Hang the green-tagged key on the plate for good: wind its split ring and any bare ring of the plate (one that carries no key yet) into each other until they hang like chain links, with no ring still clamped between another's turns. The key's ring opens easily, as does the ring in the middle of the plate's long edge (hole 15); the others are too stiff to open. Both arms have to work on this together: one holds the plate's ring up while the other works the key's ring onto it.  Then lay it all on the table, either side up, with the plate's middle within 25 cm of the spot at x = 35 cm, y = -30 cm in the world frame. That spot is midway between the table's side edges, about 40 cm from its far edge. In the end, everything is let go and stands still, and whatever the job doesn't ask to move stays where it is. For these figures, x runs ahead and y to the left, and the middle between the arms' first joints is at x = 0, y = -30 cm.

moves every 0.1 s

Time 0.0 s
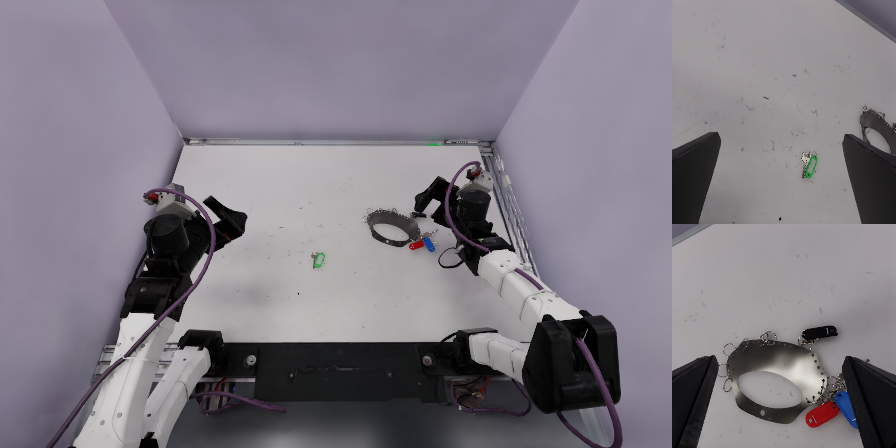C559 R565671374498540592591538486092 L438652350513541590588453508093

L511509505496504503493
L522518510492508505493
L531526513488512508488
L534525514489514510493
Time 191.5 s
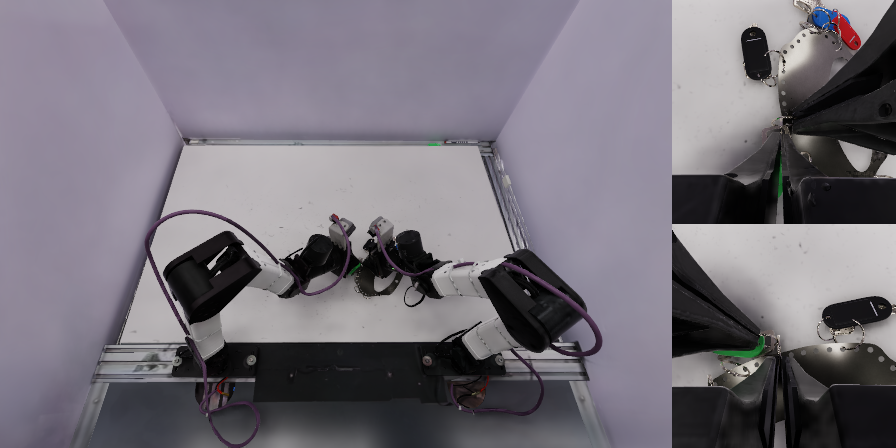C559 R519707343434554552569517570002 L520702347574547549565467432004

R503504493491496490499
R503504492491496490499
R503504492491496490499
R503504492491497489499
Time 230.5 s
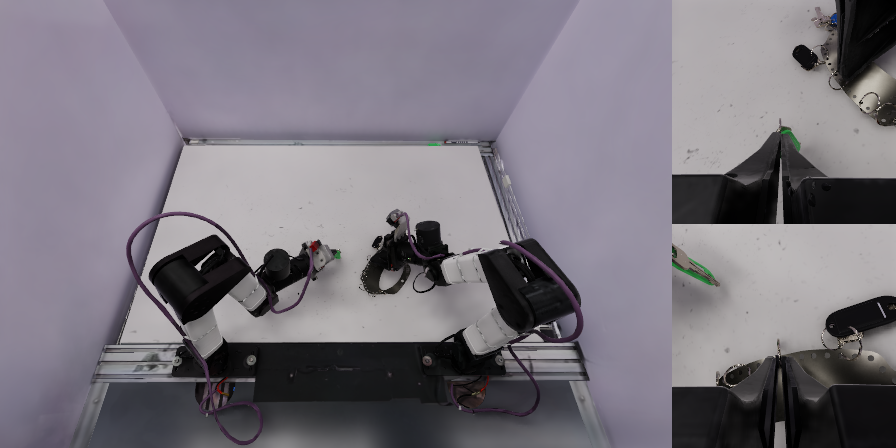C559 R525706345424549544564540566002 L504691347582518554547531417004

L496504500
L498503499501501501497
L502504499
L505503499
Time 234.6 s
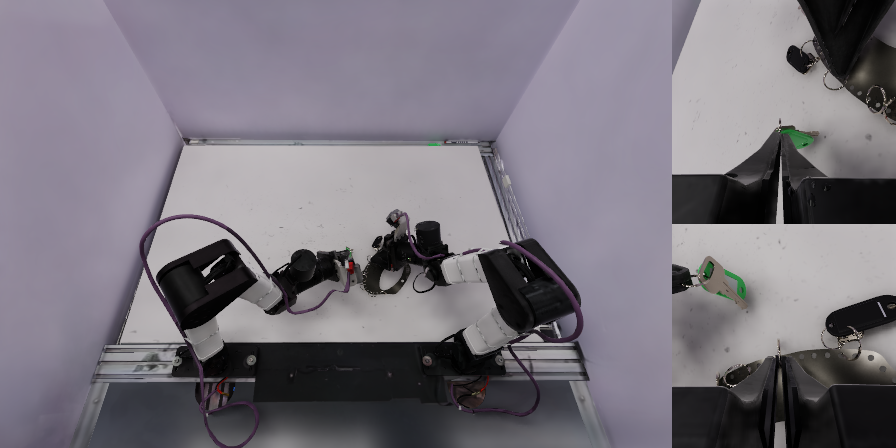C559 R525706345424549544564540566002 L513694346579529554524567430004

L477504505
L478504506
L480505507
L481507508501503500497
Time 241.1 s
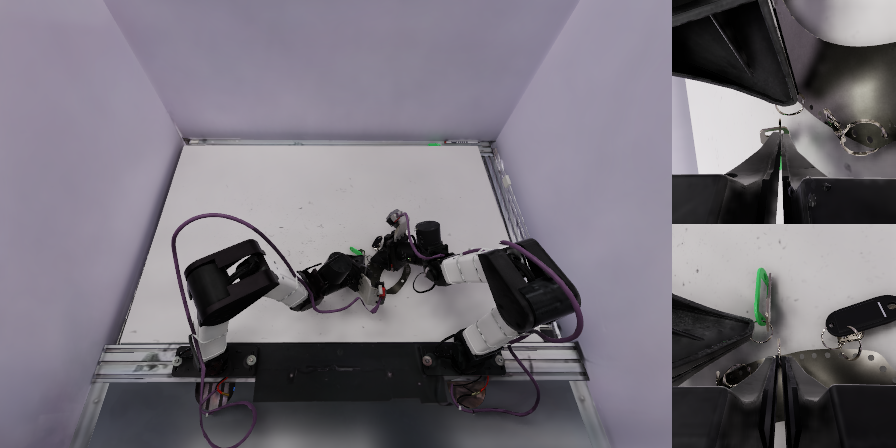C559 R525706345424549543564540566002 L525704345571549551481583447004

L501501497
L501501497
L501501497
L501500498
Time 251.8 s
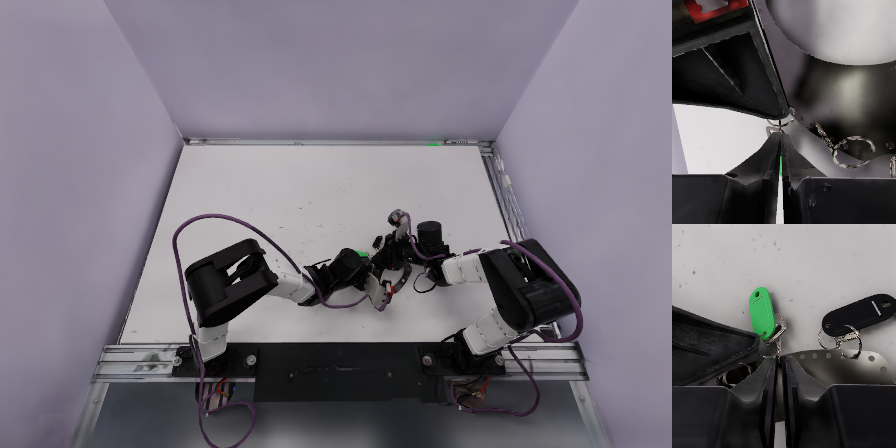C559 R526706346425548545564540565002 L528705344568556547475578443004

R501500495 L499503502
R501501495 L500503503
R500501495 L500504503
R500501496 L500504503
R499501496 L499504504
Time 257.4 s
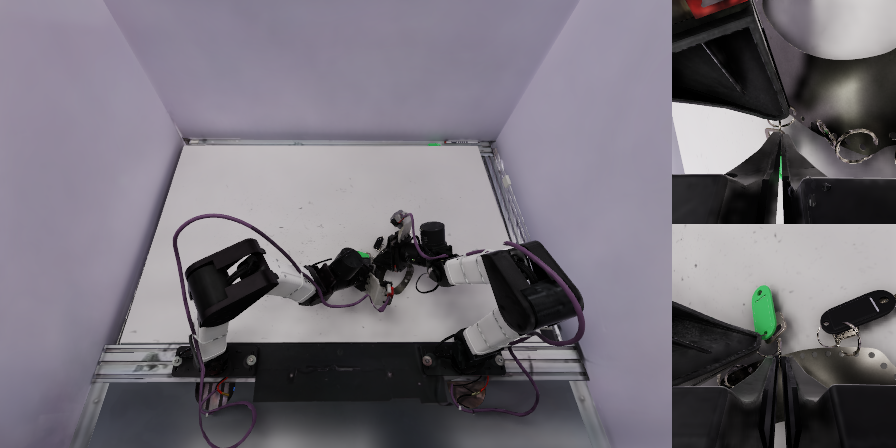C559 R527706345424548543563541566002 L530705343570556544474577442004

R503500502 L498500502
R502500502 L498500502
R502500503 L497500503
R502500503 L497501503
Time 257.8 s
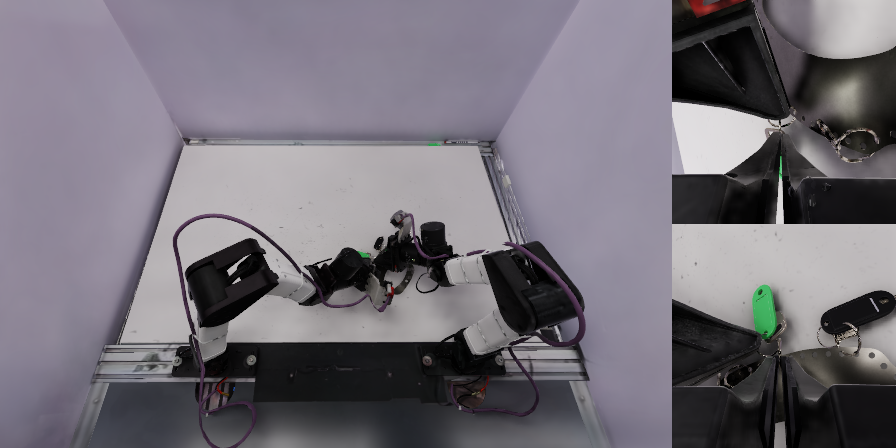C559 R527706344424548543563540566002 L530705343570556544474577442004

R501500503 L497500503
R501500503 L497501502
R501500503 L497501502
R501500503 L497501502
R501500503 L497501502
R501500502 L498501502
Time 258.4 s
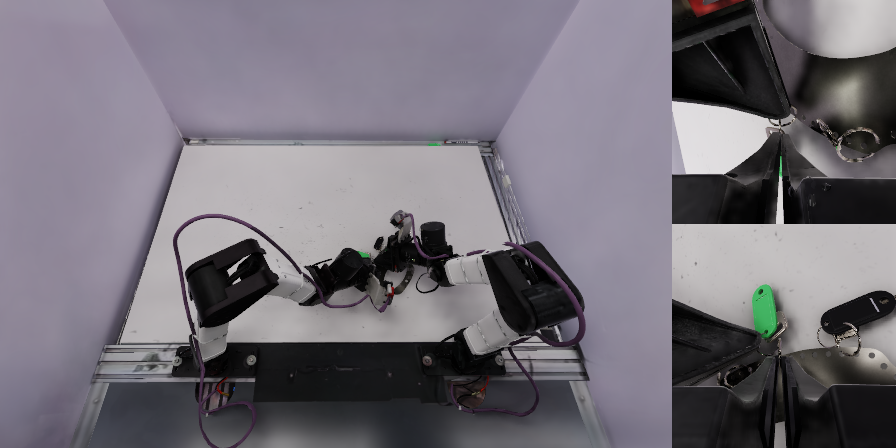C559 R527706344424548543563540566002 L530705343569556545474578442004

R501500502 L498501502
R501500502 L498501502
R502500502 L498501502
R502501501 L498501502
R501500501 L498501502
L498501502
R500499500500500500499 L498501501
R499499499 L498501501
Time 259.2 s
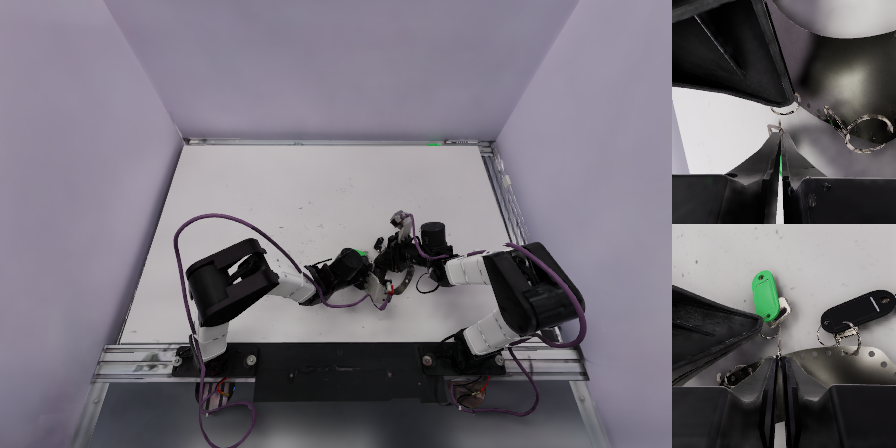C559 R527706343423549542563541566002 L527706346564558550475578442004

R498499499500499501499 L505498495499504498497
R499498503502500501499 L513493489498507495497
R499497505502500501499 L515492488498508495497
R499497507 L514492488498508495497
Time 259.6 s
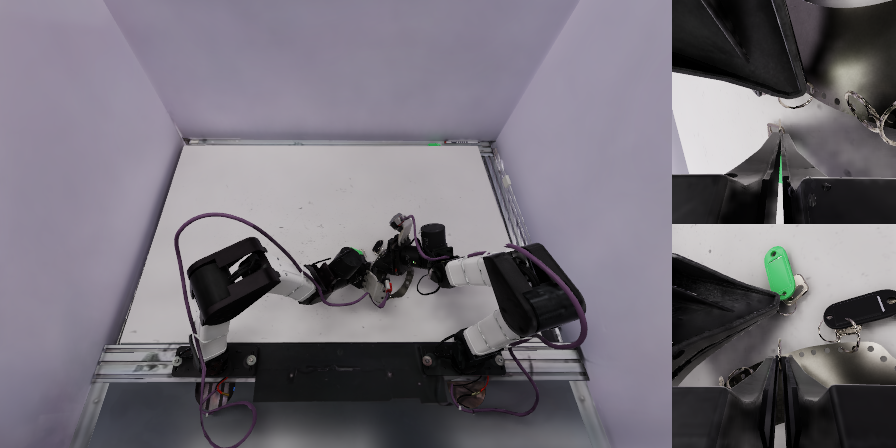C559 R527706341421548538559544567002 L526707346563559551475577442004

R500497510504502500499 L513492490499507495497
R500497511504502499499 L510492493499505496497
R501497512504503499499 L507492496500503496497
R501497512504503499499 L505493498501502497497
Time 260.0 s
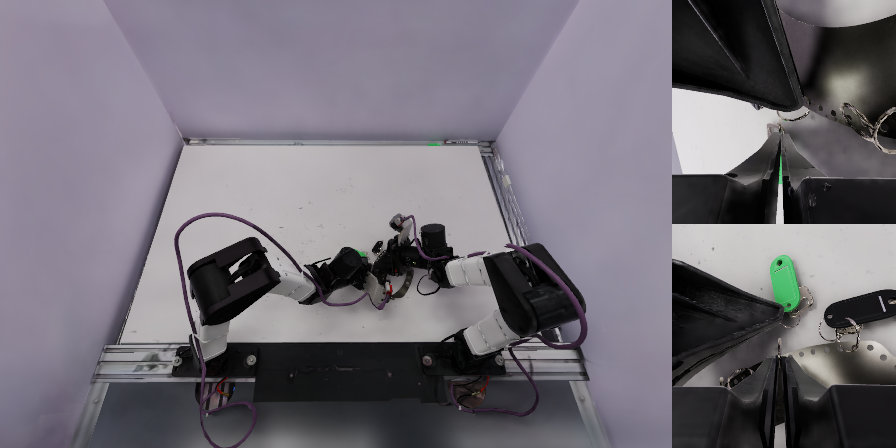C559 R527706340421548537559545567002 L528707345567558547474577441004

R501497512504503499499 L503493499
R501497512504503499499 L501494500
R501497512504503499499 L500496500
R500497511504502500499
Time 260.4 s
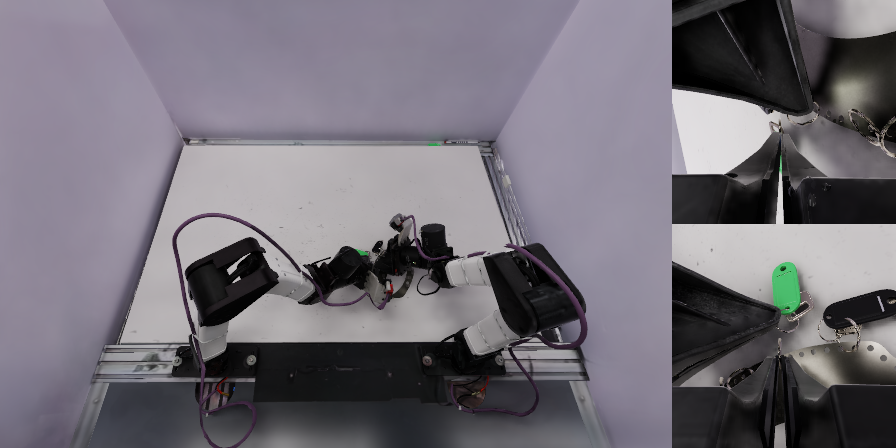C559 R527706341421548538560544567002 L529705345569556547476578442004

R500497510504502500499 L498502500
R499497508503501500499 L498503500
R499497505 L498502500
R499497503
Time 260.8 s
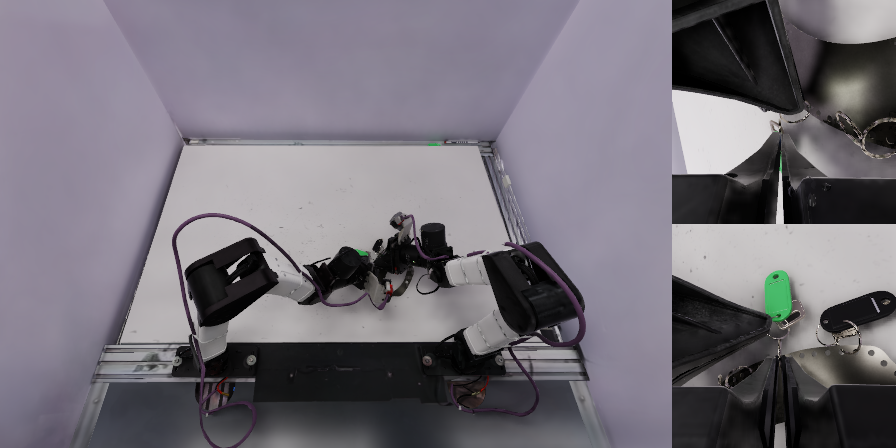C559 R527706342422548541561543567002 L529705345569556547476578442004

R499497502 L499502500
R499497501 L499502500
R499497501 L499502500
R499498501 L499502499
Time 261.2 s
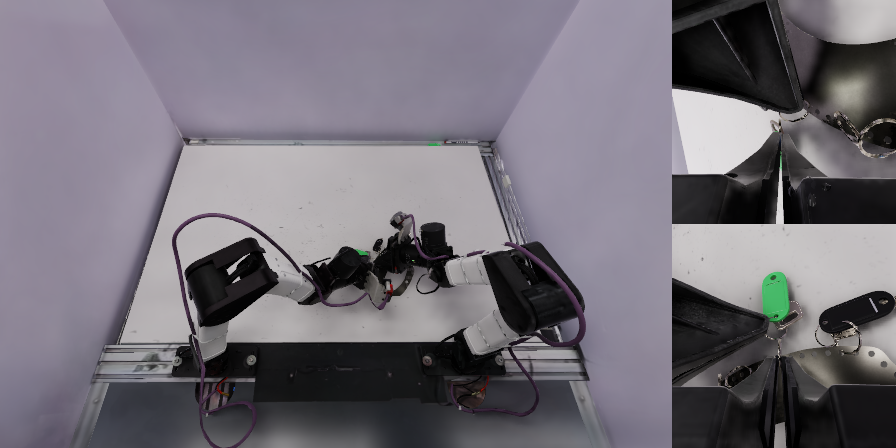C559 R527706343423548541562542567002 L528705345568556547476578443004

R499498500 L499503499
R499498500 L499502499
R499498500 L499502499
R499498500 L499502499
L499502499
L499503499
L499503499
L499502499
L499502499
R500499501 L499502499
R501500503501501499499 L499502499
R502501504501502499499 L499502499
R504501505501503498499 L499502499
R505502506501504497499 L499502499
R506503507502505497499 L500502499
R505503507502504497499 L500502499
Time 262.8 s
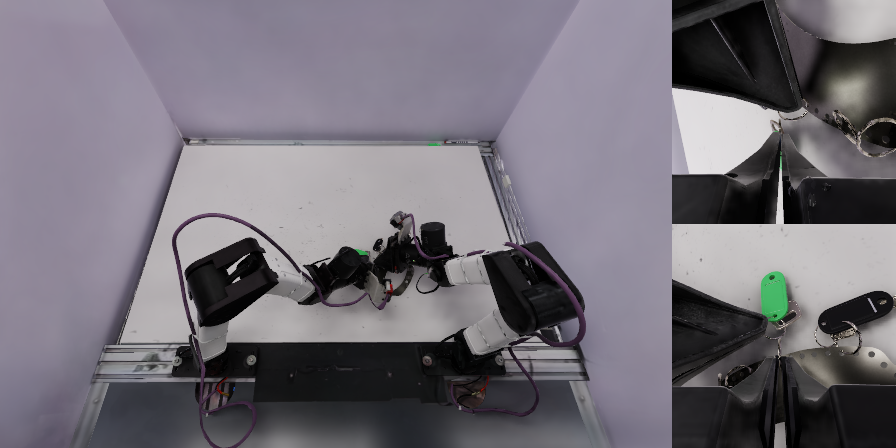C559 R527706343423548541562542566002 L528705345568556547476578443004

R505502506502504497499 L500502499
R505502506501504497499
R504502505501503498499
R504502504501503498499
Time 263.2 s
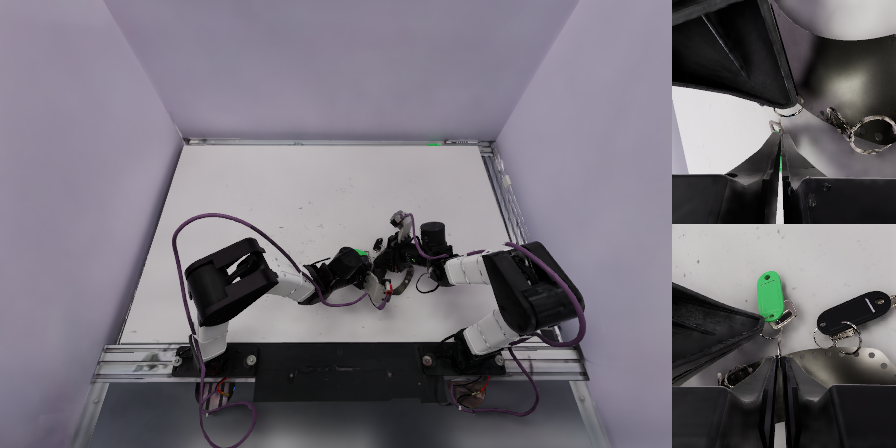C559 R527706344423549542563541566002 L528705345567556548475578443004

R504502504501503498499
R504502504501503498499
R504502503501503498499
R503502502
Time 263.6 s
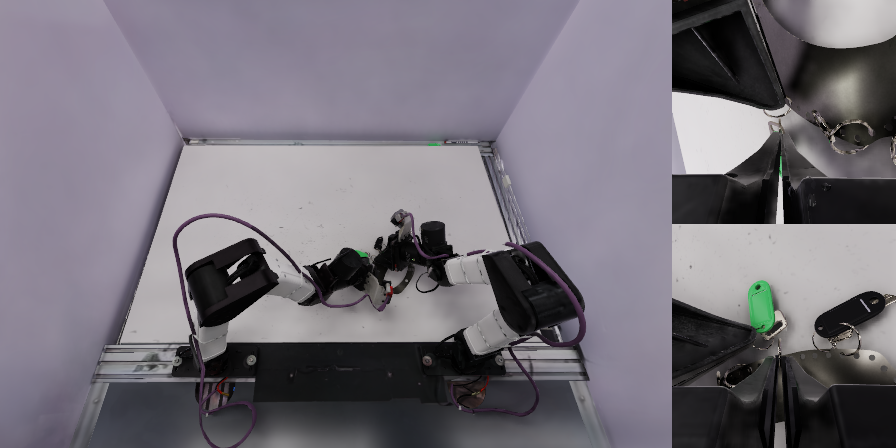C559 R528706345425549545565539565002 L528706344568557546474578442004

R501502498 L500498503
R500502496 L498498505
R500503495 L498498505
R500503495 L499498505
R500502495 L499498504
R500503495 L500498503
R500503496 L500498502
R500503496 L500498502
R500503496 L500498502
R500503496 L500498502
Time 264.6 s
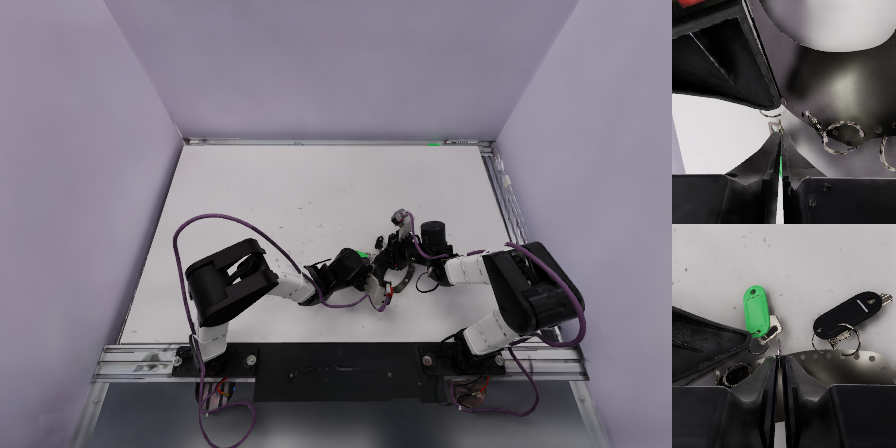C559 R528706346426549546566538565002 L529706343569557546474578442004

R500503496 L500499502
R500503496
R500503496
R500502496
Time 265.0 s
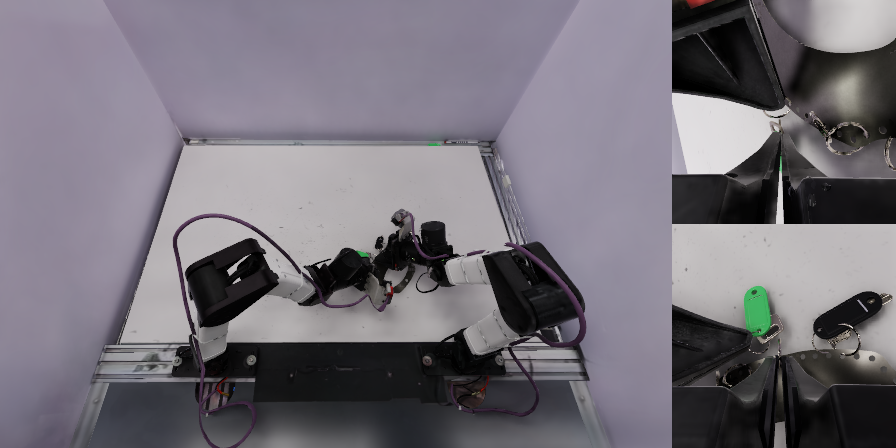C559 R528706346426549546566538565002 L529705344569556546475578443004

R500503497
R500502497
R500502498
R500502497
R500502498
R500502498
R500502498
R500502498
R500502498
R500502498
R501502498
R501502498
R501502499
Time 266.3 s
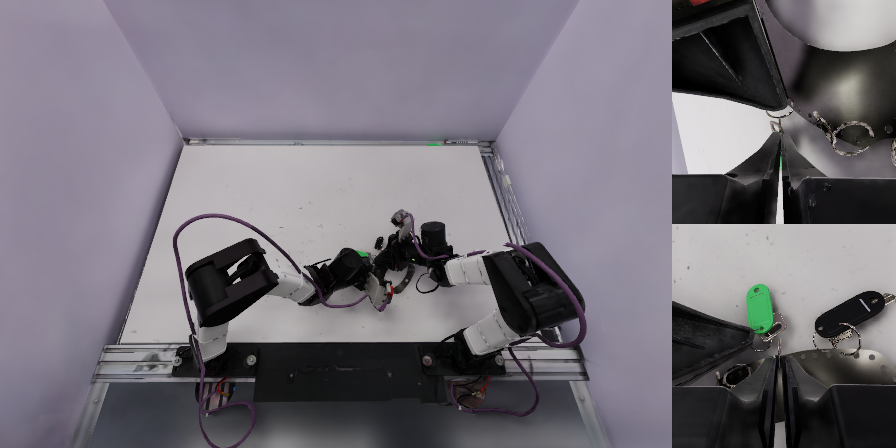C559 R528706346426549546565539565002 L529705344569556546475578443004

R501502499
R501502499
R501502499
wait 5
R500501499 L501499500
R500500499500499500499
R499500498499499501499
R499500498
R498499497499498502499
R497498497499497502499
R497498497499497502499
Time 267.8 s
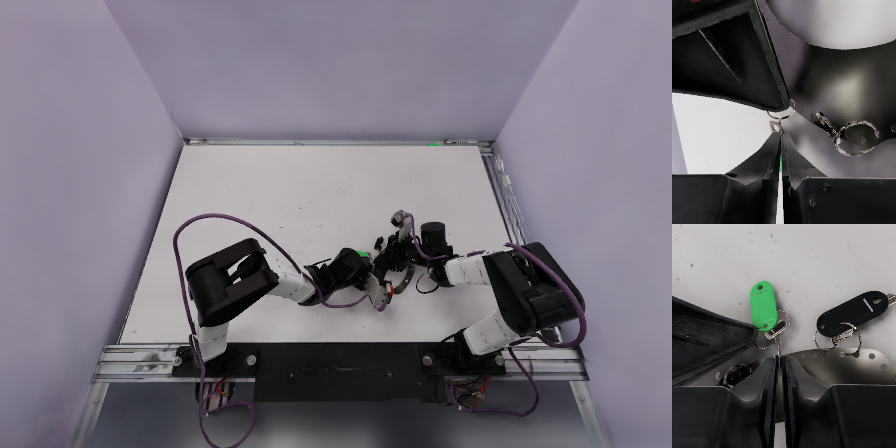C559 R528706345425549545565539565002 L529705344569556546475578443004

R497498497499497502499
R498498499
R498498499
R498498499
R498498499
R498498499
R497498499
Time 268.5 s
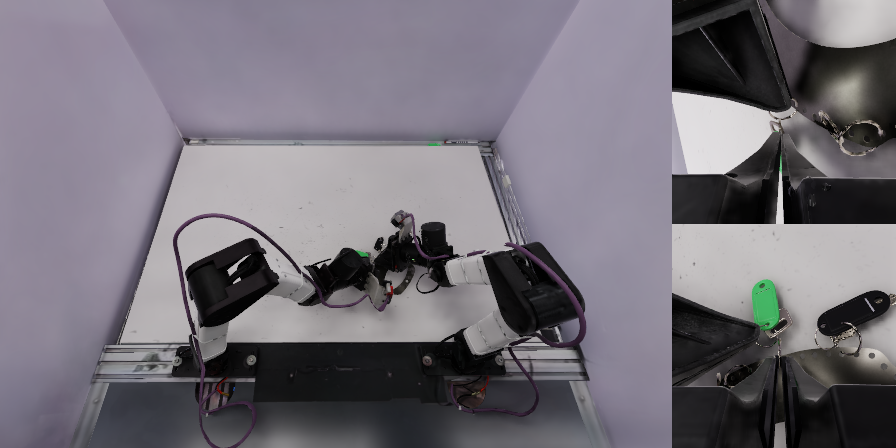C559 R528706344424549544564540566002 L529705344569556546475578443004

R497498499
R497498500
R498498500
R498498500
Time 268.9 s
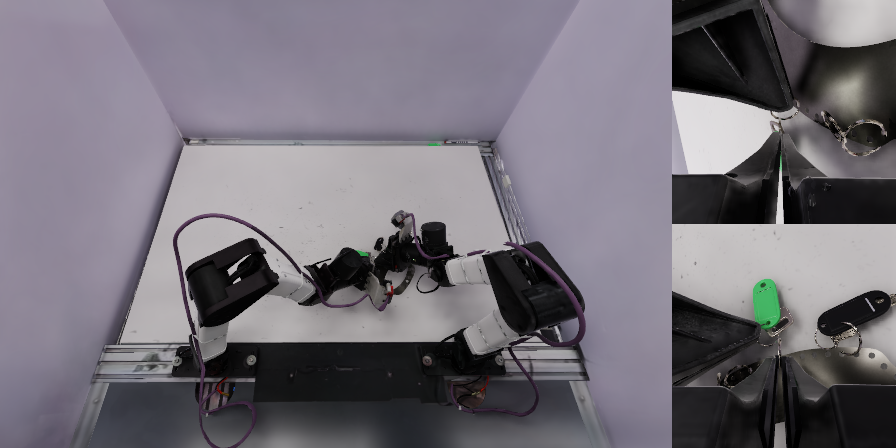C559 R528706344424548543563541566002 L529705344568556547475578443004

R498498500
R498498500
R498498500
R498498500
R498498500
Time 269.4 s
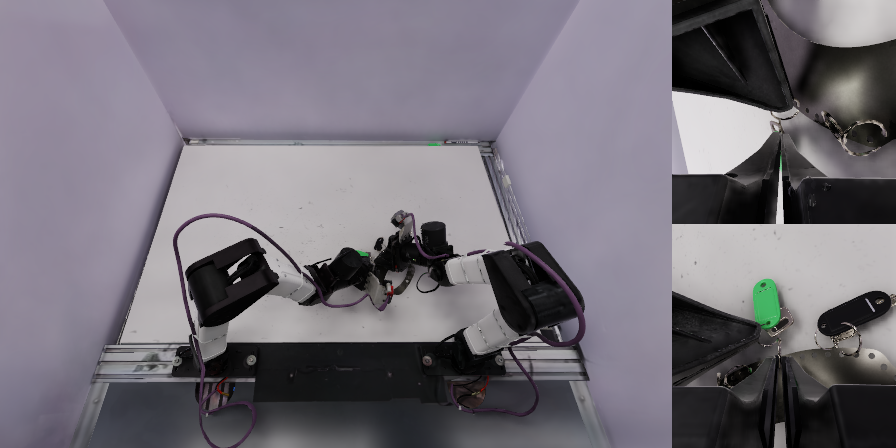C559 R528706344424549543563541566002 L529705344568556547475578443004

R498498500
R498499499
R498499499
R499499499
R499499499
R499499499
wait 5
L501500498
L502500498499501499497
L502500498
hold
L502500498
R498499499 L502500498
R498499498 L502500498
R498498498500499501499 L502500498
R497498497 L502500498
R497498497
R497498497
R497498497
R497498497
R498498498
R498498498
R498498498
R498498498
R498498498
R498498498
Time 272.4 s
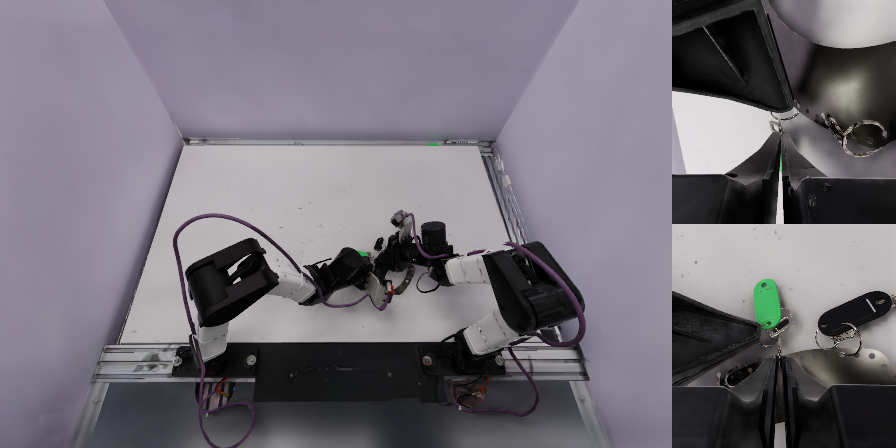C559 R528706344424549543563541566002 L529705344568556546476578442004

R498498498
R498498498
R498498498
R498498498
R498498498
R499499500501500501499
R500500503501501500499
R500500502
R500499502
R500499502
R500499502
R499499501
R499498500501500501499
R498498499501499501499
R497498498500498502499
R497498499
R497497499
R497498499
R497498499
R497498499
R497497499
R497498499
R497498499
R497498499
R497498499
R497498499
R497498499
R497498499
R498498499
R497498499
R497497500
R497497501501499502499
R498496502
R498496503502499502499
R498496503
R497496503
R498496503
R498496503
R498496502
R498496502
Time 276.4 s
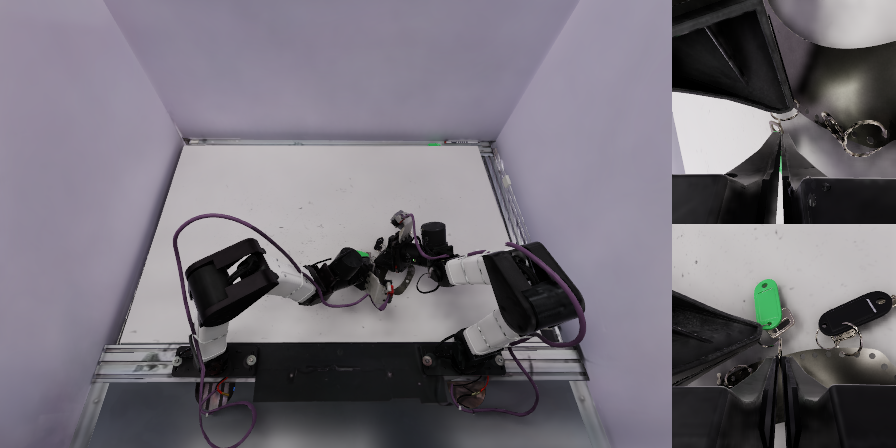C559 R528706344424548543563541566002 L529705344569556546476578442004

R498496502
R498496502
R498496502
R498496502
R498496502
R498496502
R498496502
R498496502
R498496502
R498495503
R497495503503499502499
R497494503503499502499
R497494504503499502499
R497494503503499502499
R497494504503499502499
R497494503503499502499
R497494503503499502499
R497494503503499502499
R497494503503499502499
R497494503503499502499
R497494503503499502499
R497494503503499502499
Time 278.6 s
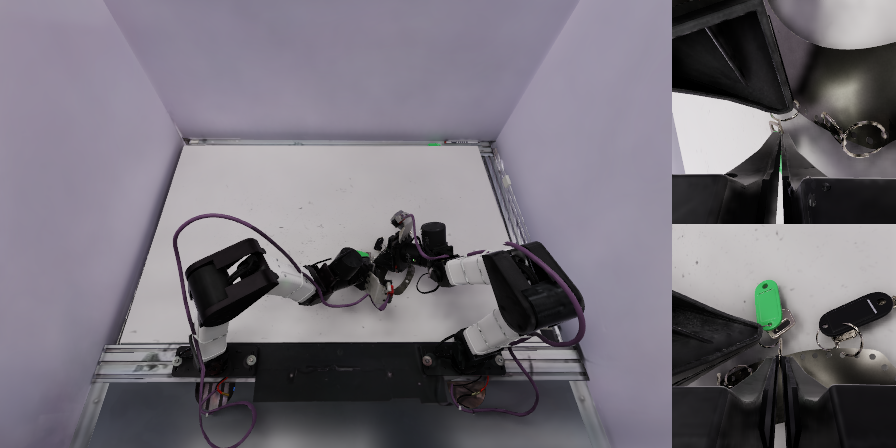C559 R528706344423548543563540567002 L529705344569556546476578442004

R497494503503499502499
R497494503503499502499
R497494503
R497494503
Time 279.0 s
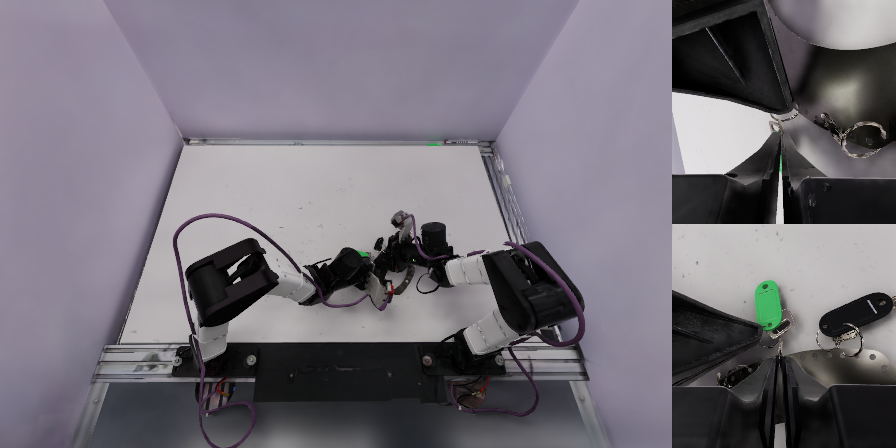C559 R527706344423548543562540567002 L529705344569556546476577442004

R497494502502499502499
R497494501501498502499
R496495499501498502499
R496495498500497503499
R495495497500497503499
R495495496499496503499
R495495496499496503499
R495495496499496503499
R495495496499496503499
R495495496499496503499
R495495496499496503499
R495495496499496503499
R495495496499496503499
R495495496499496503499
R495495496499496503499
R495495496499496503499
R495495496499496503499
R495495496499496503499
R495495496500496503499
R494494495499496504499
R493493494499495504499
R493493493499494505499
R492492492499493505499
R492492492499493505499
R492492492499493505499
R492492492499493505499
R492492492499494505499
R492492492499494505499
R492492492499494505499
R492492492499494505499
R492492492499494505499
R492492492499494505499
R492492492499493505499
R492492492499494505499
R492492492499494505499
R492492493499494505499
R492491492499493505499
R491491491499492506499
R491491491499493506499 L501498501
R491491491499493506499 L502497501502501499497
R491491491499493506499 L503496502502501498497
R491491491499493506499 L505494502503502497497
R491491491499493506499 L505493503503501497497
R491491491499493506499 L506491503503502496497
R491491491499493506499 L507492502503502496497
R491491491499493506499 L507492502503502496497
R491491492499493506499 L507492502503502496497
R491491491499493506499 L507492502503502496497
R491491491499493506499 L507492502503502496497
R491491491499493506499 L507492502503502496497
R492491491499493506499 L507492502503502496497
R492491491499493506499 L507492502503502496497
R491491491499493506499 L507491502503502496497
R491491491499493506499 L507491502503502496497
R492491491499493506499 L507492502503502496497
R492491491499493506499 L507492502503502496497
R491491491499493506499 L507492502503502496497
R492492491499493505499 L508490502504502495497
R492492490498493505499 L508489502504502495497
R492493490498493505499 L509488503504502494497
R492493489497493505499 L509487503504502494497
R492494489497493505499 L510486503505502493497
R493494488496493505499 L511485503505503493497
R493495488496493505499 L511485503505502493497
R492494488496493505499 L511485504505502493497
R492494488496493505499 L511485503505503493497
R493494488496493505499 L511485504505502493497
R493495488496493505499 L511485504505502493497
R493495488496493505499 L511485503505502493497
R492494488496493505499 L511485504505502493497
R492495488496493505499 L511485504505502493497
R493495488496493505499 L510485504505502493497
R493494488496493505499 L510485504505502493497
R493495488496493505499 L510485504505502493497
R493495488496493505499 L511485504505502493497
R493495488496493505499 L511485504505502493497
R493494488496493505499 L511485504505502492497
R493495488496493505499 L511485504505502492497
R492494488497493505499 L511484504506502492497
R493494488497493505499 L512484504506502491497
R493495488496493505499 L511484504506502491497
R493495488496493505499 L511484505506502491497
